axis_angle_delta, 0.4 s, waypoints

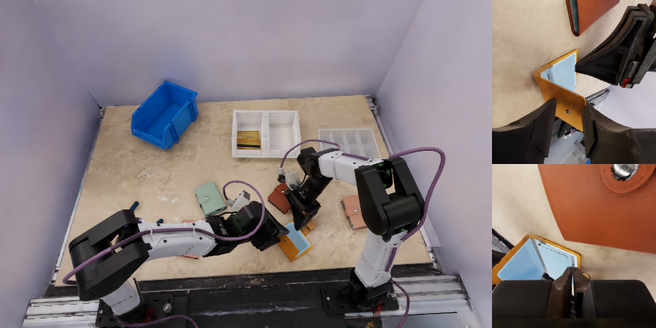R 215 -165 18, -29 43 -86, 42 -75 -51, 0. L 173 -101 60, 36 -61 -71, 36 -60 71, 35. Camera -90 3 864, 54 -2 -84, -5 -100 -1

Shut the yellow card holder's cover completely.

right position: 0.1 0.1 -0.7; rotation: 0.18 -0.93 0.33 0.7
left position: 1.5 -2.7 1.1; rotation: -0.88 -0.48 -0.01 5.7; gripper: 3.5
